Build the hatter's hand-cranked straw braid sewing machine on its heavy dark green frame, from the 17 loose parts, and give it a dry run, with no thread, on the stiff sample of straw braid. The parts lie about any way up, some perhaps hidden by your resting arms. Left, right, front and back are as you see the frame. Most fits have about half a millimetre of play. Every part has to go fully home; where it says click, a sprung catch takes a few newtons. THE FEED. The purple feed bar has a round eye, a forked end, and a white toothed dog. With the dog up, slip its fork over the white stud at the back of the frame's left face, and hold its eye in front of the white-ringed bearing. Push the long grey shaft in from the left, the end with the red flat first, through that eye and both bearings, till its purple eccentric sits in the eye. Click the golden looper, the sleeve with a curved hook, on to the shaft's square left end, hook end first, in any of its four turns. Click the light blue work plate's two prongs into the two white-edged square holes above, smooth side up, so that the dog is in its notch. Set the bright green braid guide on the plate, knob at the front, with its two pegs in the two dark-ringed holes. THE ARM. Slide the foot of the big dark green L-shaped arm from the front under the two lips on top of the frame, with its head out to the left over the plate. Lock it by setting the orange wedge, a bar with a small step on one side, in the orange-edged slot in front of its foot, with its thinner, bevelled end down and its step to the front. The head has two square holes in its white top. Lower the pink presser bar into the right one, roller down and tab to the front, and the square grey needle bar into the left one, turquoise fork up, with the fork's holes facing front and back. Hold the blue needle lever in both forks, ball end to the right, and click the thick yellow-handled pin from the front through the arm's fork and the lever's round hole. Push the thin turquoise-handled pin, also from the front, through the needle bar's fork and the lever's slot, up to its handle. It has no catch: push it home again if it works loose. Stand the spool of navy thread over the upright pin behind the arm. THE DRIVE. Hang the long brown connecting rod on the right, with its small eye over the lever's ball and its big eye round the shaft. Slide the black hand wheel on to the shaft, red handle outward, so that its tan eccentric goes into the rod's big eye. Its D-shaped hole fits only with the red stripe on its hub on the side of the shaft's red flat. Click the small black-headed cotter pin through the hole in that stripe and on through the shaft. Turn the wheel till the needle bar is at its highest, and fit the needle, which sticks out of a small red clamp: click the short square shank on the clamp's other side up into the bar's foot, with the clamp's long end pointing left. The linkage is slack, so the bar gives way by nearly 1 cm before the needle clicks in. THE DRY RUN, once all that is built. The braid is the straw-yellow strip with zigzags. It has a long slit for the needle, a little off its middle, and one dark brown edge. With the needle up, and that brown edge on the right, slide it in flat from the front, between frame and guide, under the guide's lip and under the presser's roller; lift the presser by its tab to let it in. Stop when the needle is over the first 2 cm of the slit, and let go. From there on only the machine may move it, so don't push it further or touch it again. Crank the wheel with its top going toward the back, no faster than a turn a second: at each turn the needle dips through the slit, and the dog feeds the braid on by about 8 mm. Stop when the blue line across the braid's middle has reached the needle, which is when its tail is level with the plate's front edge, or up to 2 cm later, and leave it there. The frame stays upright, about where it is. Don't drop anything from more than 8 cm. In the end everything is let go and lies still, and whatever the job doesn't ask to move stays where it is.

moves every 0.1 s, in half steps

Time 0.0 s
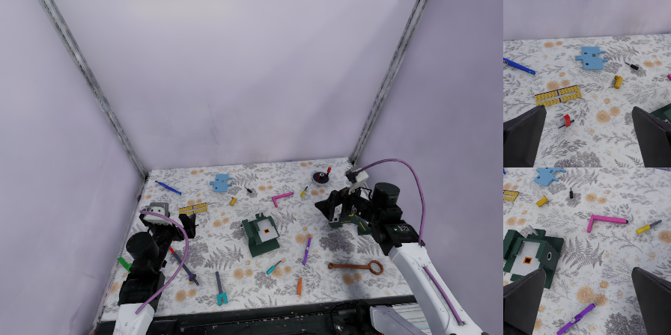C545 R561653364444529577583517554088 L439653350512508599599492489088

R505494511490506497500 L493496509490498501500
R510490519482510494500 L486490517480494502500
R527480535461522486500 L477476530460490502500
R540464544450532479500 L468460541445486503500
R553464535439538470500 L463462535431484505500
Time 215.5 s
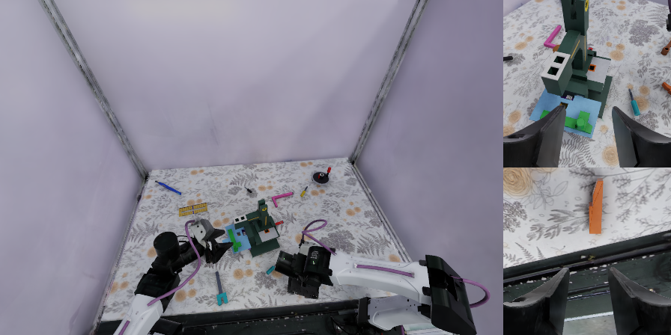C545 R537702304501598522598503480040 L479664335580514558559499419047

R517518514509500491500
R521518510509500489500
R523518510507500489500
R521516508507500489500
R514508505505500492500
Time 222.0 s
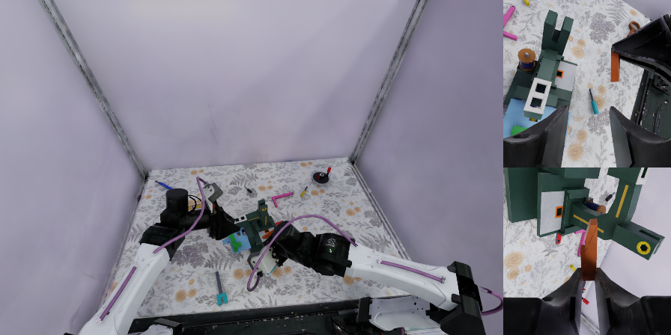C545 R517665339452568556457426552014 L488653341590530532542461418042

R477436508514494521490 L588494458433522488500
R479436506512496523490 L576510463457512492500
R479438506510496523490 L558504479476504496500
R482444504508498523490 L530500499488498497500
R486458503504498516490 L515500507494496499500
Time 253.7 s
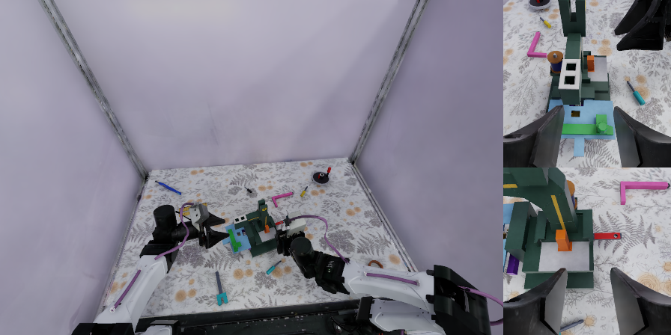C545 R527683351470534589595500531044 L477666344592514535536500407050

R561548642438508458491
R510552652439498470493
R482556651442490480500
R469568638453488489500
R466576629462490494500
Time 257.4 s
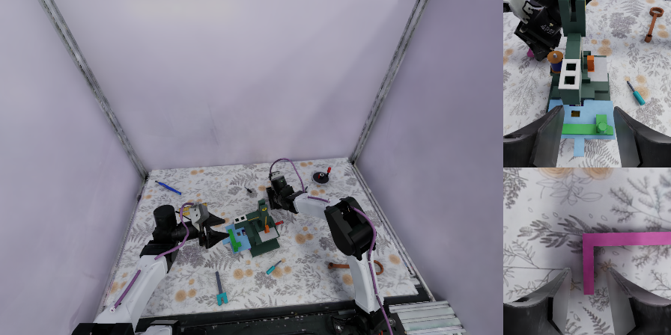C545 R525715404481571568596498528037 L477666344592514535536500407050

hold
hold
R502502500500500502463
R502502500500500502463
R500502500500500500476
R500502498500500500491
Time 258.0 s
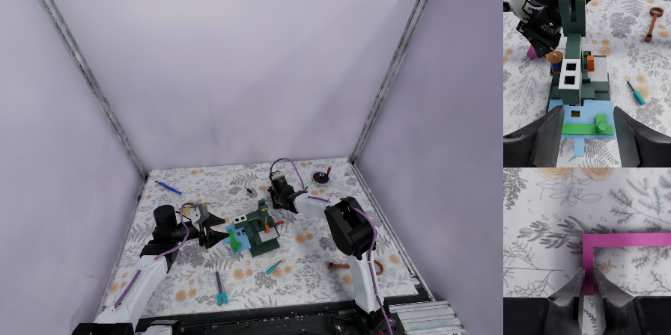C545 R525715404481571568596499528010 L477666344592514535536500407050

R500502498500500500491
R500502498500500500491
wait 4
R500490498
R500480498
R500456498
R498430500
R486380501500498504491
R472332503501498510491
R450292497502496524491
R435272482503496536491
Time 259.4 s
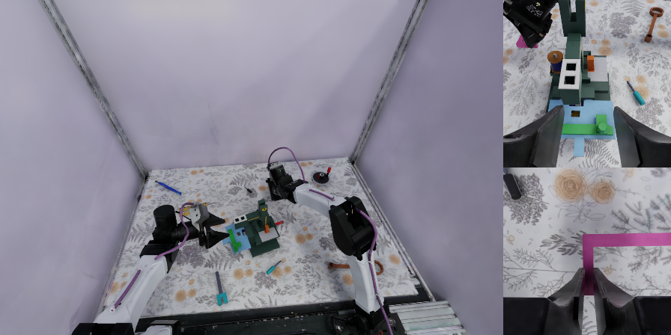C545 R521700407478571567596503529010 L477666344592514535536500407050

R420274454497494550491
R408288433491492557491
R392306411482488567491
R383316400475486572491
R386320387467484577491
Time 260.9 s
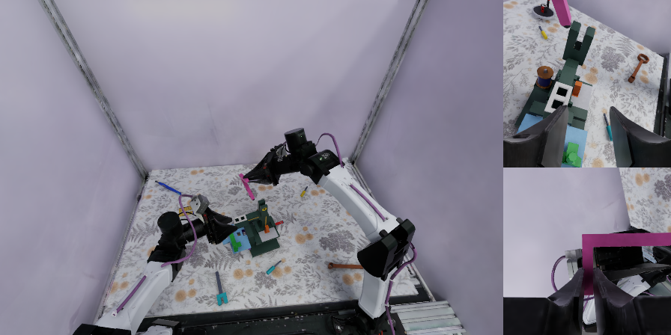C545 R495629366413544520537587467010 L484659345587501549546464419042

R560496456438516502491 L553392517462472398500
R532494461460506502491 L557400534476480419500
R518488458474500504491 L556414548487484443500
R514474459485498505491 L541432552497486466500
R512468461491496505491 L531434551506486478500
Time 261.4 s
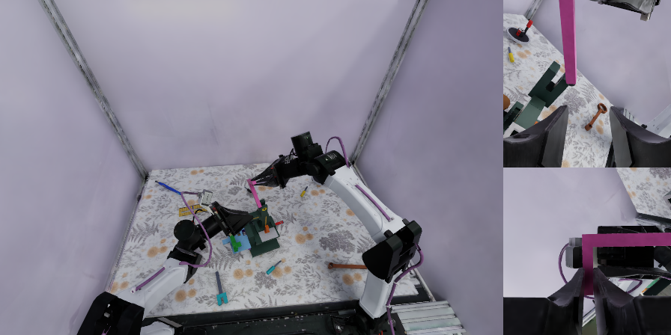C545 R500632365415549517535579449010 L496651350580483557535436432042

R514466463493496505491 L515440536511488485500
R514466463495496506491 L506454523511490489500
R511466467495496506491 L500464516509492491500
R508476477 L501468514509494493500
R503492488 L501470512509496493500
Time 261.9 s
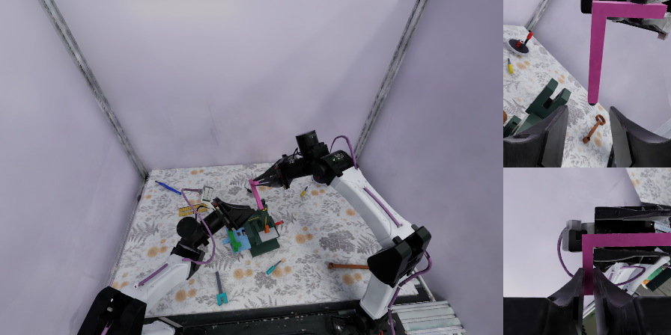C545 R501627360413547515533579448010 L497648352578479559534435432042

R500506502 L503470510509496495500
R497512508 L501472508509496495500
R497512508 L502478504508498497500
R497510508 L500488502
R495510508
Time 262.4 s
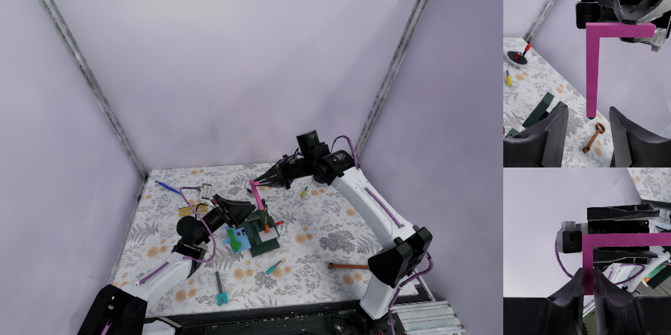C545 R502627360413547514533578448010 L497644353576475559534437430042

R495510508
R495510508 L500504500
R497510508 L500504500
R497508508
R497508508 L500504500
R497504506
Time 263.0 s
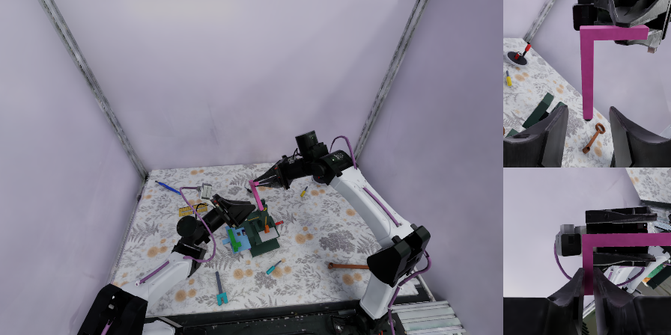C545 R501628360413547513534578447010 L497644353576474559534437430042

hold
hold
R500496500
R500496500
R500496500
R500496500
R500496500
R500496500
R500496500
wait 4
L509502509496502500500
L517500516
L518500518494502499500
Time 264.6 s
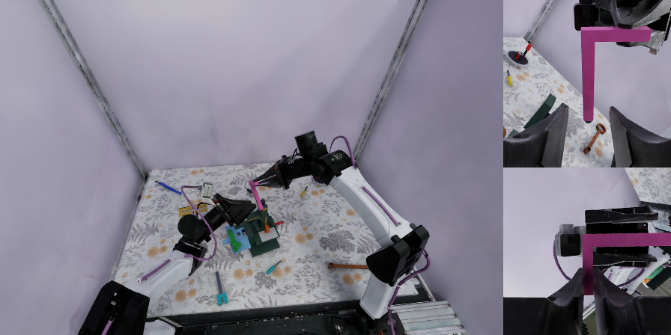C545 R501628361413547514534578447010 L498644355577475559534437430042

L521494514
L519492508
L519490510
L519492512
L515496511
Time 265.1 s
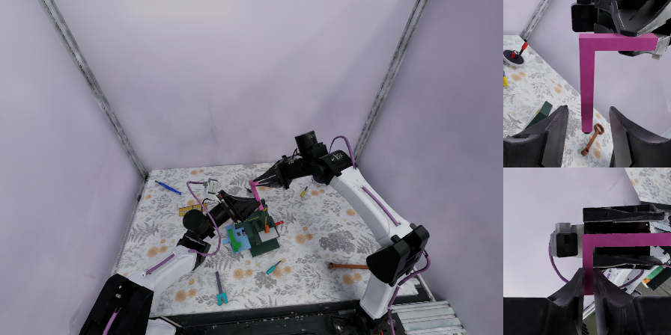C545 R501628361413547514534578447010 L502643357578476558532436430042

L513494513
L513492513
L509492511
L507494509
L504496504
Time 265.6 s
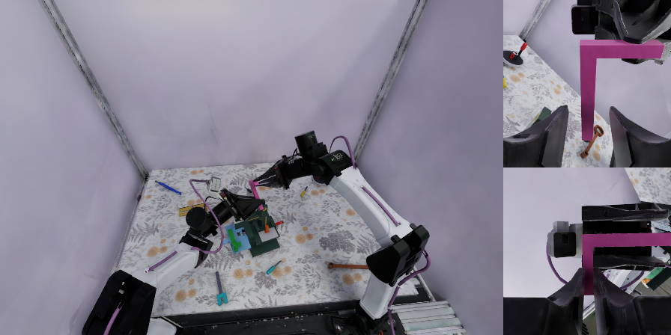C545 R501628361413547514534578447010 L503643358578476558532436430042

L502496504
L502496504
L502494504
L502494504
L502496502
hold
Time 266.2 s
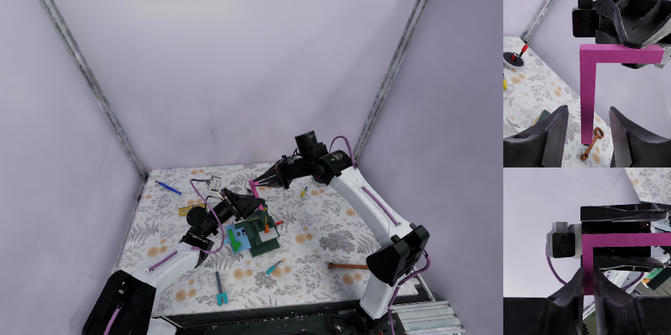C545 R501628361413547514534578447010 L504642359577476559533436431042

hold
hold
L500500500502500500460
L500500498502500500460
L500500498502502500470
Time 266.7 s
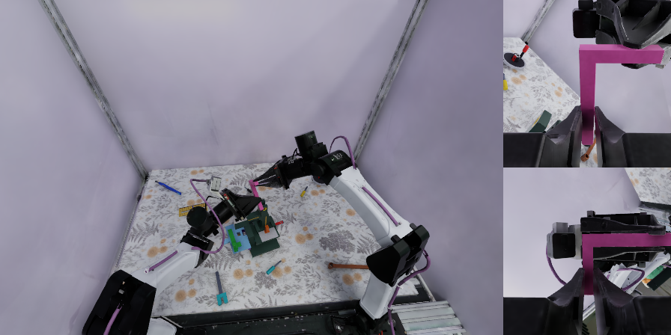C545 R501628361413548514534578447010 L504642359577476559533436431012

L500502500500500500488
L500502500500500498488
L500500500500502498488
hold
hold
hold
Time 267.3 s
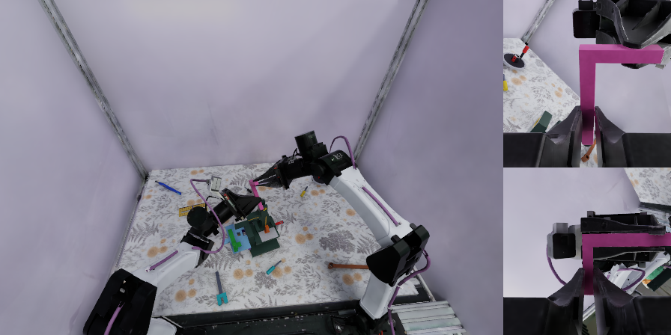C545 R501628361413548514534578447010 L504643359577476559533436431012

hold
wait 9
R500498498500500500540
R500498498500500500540
R500500500500500500535
R500506504
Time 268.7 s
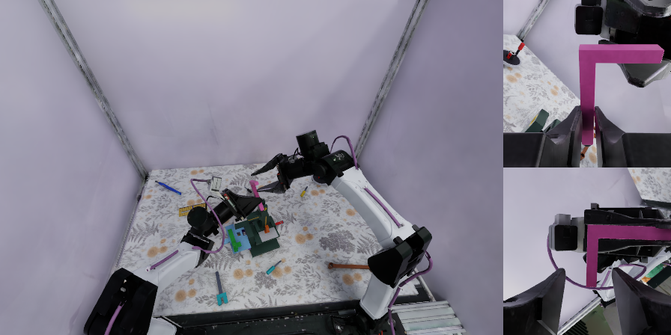C545 R501627360412546514533578448048 L504643358578476558531434431012

R509506507 L498498502504496502490
R518502506 L498500502504496502490
R538490500 L498498500504496502490
R559482496 L496498502504496502490
R553488471532496481500 L496500502504496502490
R535496445566488466500 L496500502
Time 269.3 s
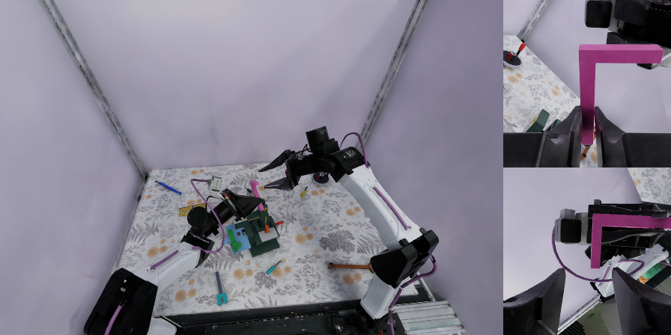C545 R508623360413546517534582453048 L504643358578476558532435431012

R507512428597482451494 L496498502
R489528429616482441494
R485546448625488436495
R488556477631496434500
R500550500637506435500 L498492500513498509490
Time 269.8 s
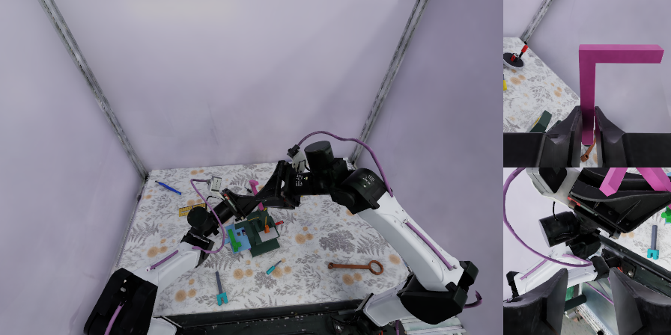C545 R504622338420548536557579521043 L504643359577476559533436430012

R511536509643512437500 L498484502525498516490
R535524509646522440500 L495472510555494535490
R555510509650530444500 L494460516581494552490
R572514525637542449500 L490450521604492564490
R581514540623552453500 L488446525620490570490
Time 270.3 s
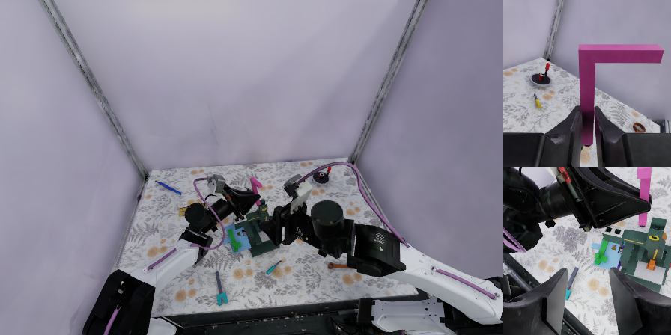C545 R509628328430526567571520567043 L502639361580474554548473416012

R551510581587552468500 L488462523622490570490
R518508606554544477500 L490478521622490568490
R494502604529534487500 L494488520611492559490
R484514587515524489500 L496494520602492550490
R485518551507516493500 L499494514579496536490
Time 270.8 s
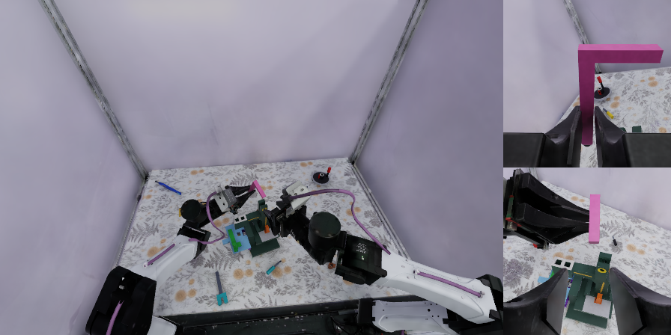C545 R512628340444509582582494557043 L500637364587474542550544425012

R491514531505510494500 L499490510562498526490
R496512522502508496500 L499490508541500516490
R498516520500510496500 L501494506525500510490
R498518520501510494500 L501498508512502505490
R496520518499508494500 L501502508506502503490
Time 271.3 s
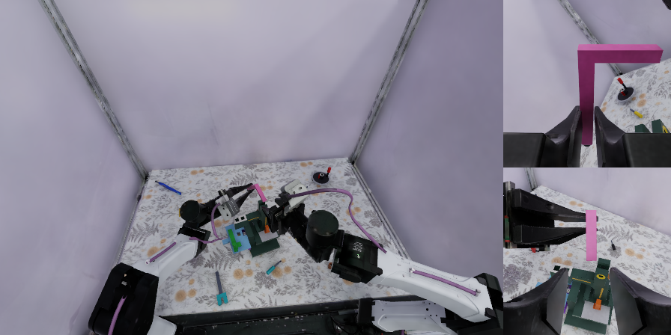C545 R511627341444507583583493556043 L500636364588472538547563437012

R498520518499508494500 L501502508
R501518514499508494500 L501504510
R505510509500506498500 L501504510
R504502504 L501498506
R504500500 L502490502
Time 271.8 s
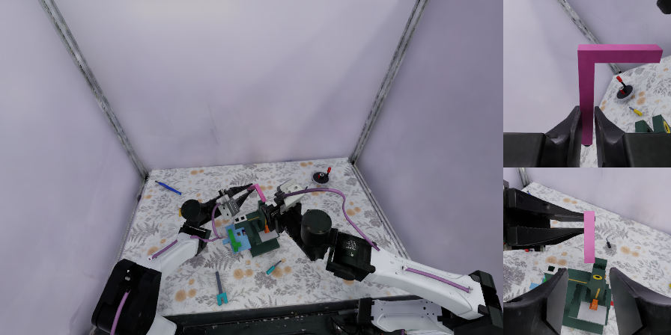C545 R511629344448508585584491553043 L500637365589473537545563437012

R502504500 L502488500
R502506498 L500494500
R500506498
R500506498
R500506498
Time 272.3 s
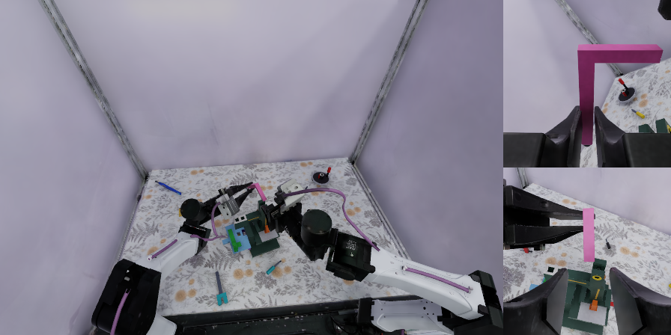C545 R511629344448508585585492553043 L500636365589472536545564438012

R500506498
hold
hold
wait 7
R491496515500500498500
R483496531
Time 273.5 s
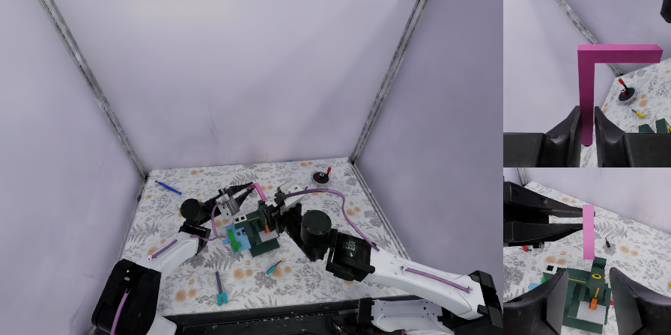C545 R511630344448509585585491552043 L500636365589472536545564438012

R481496534
R473494536
R469488529
R469480525
R472478523504498504500
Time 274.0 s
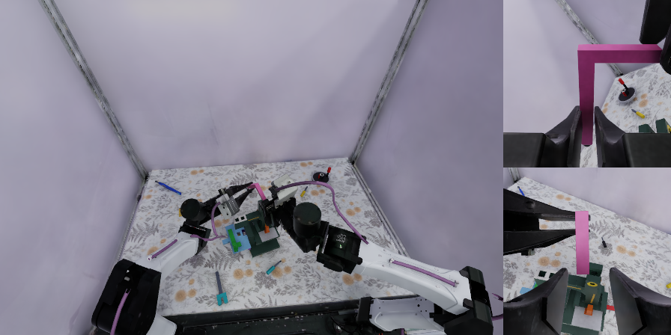C545 R509632350450511586585489551043 L500636365589472536545564438012

R474480522
R476480516
R478480518
R478480520
R478480522
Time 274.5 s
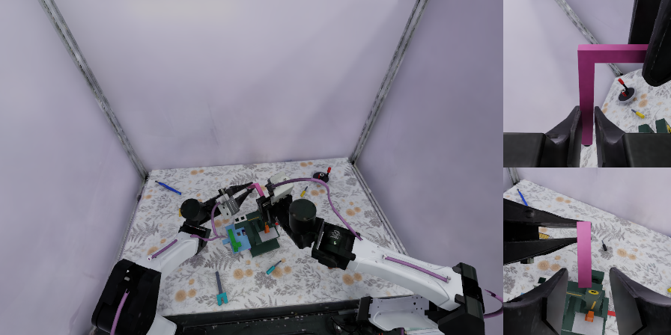C545 R507632352450510586585489551043 L500636365589472536545564438012

R480482516
R483482510
R483480506
R485480507
R485480507
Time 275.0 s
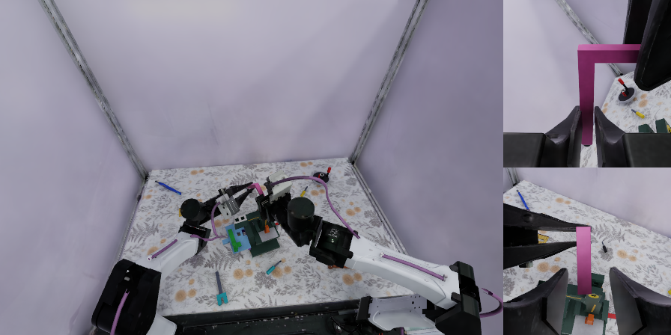C545 R506632353450510586585489551043 L500636365589472536545564438012

R485482507
R487486505
R494492503
hold
hold
